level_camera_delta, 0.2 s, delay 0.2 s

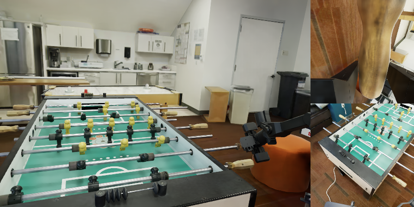R 495 416 987, -1 63 77, -22 -75 62, 33. Camera 489, 1 22 97, 100 -6 0

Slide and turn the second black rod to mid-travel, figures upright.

R501500501501500500493
